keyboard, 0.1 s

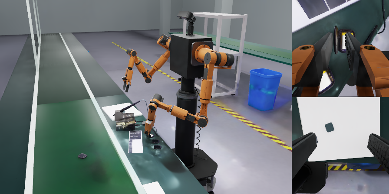R -177 726 2147, -23 97 -11, -33 2 94, 72. L 17 872 1647, -8 84 54, 44 -46 77, 19. Camera 912, 0 34 94, 100 0 0

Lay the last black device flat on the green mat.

L> z5
